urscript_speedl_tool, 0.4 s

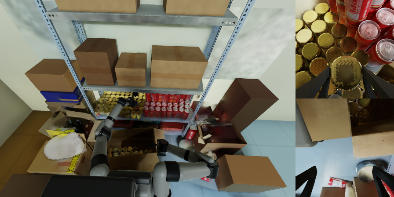R 132 1048 403, 1 100 1, 4 -1 100, 89. L -99 880 792, 47 73 50, 73 0 -69, 50. Camera 1038, 1 72 70, 100 -2 0

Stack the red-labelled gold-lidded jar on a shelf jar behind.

speedl(in_tool([0.000, 0.000, 0.000, 0.00, 0.00, 0.00]), a=5) # right
rq_move(2) # right
speedl(in_tool([-0.009, -0.003, 0.015, 0.00, 0.00, 0.00]), a=5) # left
rq_move(170) # left
